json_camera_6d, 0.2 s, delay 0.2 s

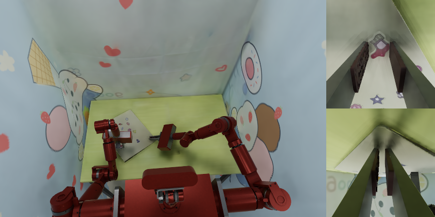R -77 198 1304, -78 15 61, -26 81 -52, 7. L -271 242 1267, -3 54 84, -100 1 -4, 24. Camera 1218, -1 -55 -84
{"right": {"position": [-0.077, 0.198, 1.304], "rotation": [0.577, 0.560, 0.594, -0.255, 0.815, -0.520], "gripper": 0.007}, "left": {"position": [-0.271, 0.242, 1.267], "rotation": [0.029, 0.841, -0.540, -0.999, 0.008, -0.043], "gripper": 0.024}}

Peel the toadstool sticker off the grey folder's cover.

{"right": {"position": [-0.077, 0.198, 1.304], "rotation": [0.576, 0.562, 0.594, -0.256, 0.814, -0.521], "gripper": 0.005}, "left": {"position": [-0.271, 0.232, 1.251], "rotation": [0.028, 0.842, -0.539, -0.999, 0.007, -0.042], "gripper": 0.016}}
